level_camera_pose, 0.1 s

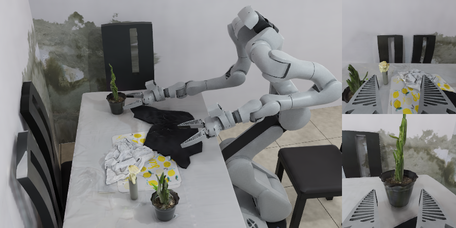R -268 1223 1916, -97 25 0, 0 0 100, 118. L 47 1028 1333, -93 35 -7, -9 -3 100, 119. Camera 1294, 0 56 83, 100 0 0
R433806729403525500500500600118 L512757583407535493491497600119

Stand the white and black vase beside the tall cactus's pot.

R441802729403525500500500600120
